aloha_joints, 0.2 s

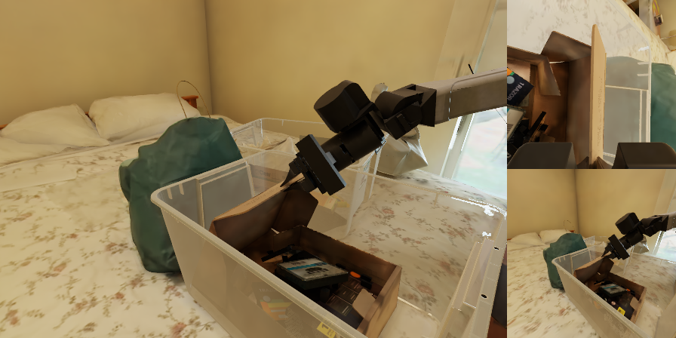R joints 48 120 107 -29 8 -62, 426 383 184, 60 46 -65, 70 9 71, 8. Camera 107 766 449, 67 -61 -42, -67 -74 0
[0.841, 2.095, 1.876, -0.499, 0.141, -1.086, 0.10]

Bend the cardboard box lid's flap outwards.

[0.923, 1.948, 1.628, -0.353, 0.236, -1.049, 0.00]
